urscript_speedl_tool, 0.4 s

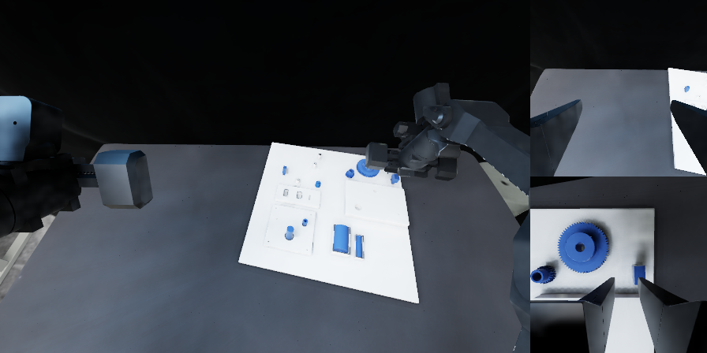R 328 479 353, 7 96 28, 98 0 -22, 22. L -225 243 199, 4 60 80, 100 -1 -4, 86. Camera 537, -2 81 58, 100 2 0

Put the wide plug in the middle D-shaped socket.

speedl(in_tool([0.007, 0.027, 0.006, 0.02, 0.01, 0.01]), a=5) # right
rq_move(190) # right
speedl(in_tool([0.000, 0.000, 0.000, 0.00, 0.00, 0.00]), a=5) # left
rq_move(0) # left
